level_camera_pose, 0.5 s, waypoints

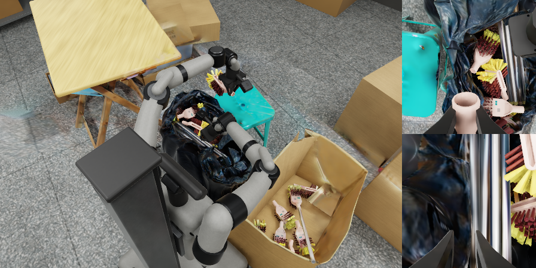R 11 1115 819, -47 85 22, 67 18 72, 18. L 131 909 911, 1 99 -10, -82 -5 -57, 13. Camera 1695, 0 80 60, 100 0 0
R503779455453585522567518572018 L533727478501599490418495443013

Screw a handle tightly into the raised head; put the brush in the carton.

R496788459452585523565517574020 L533727478501599490418495443000
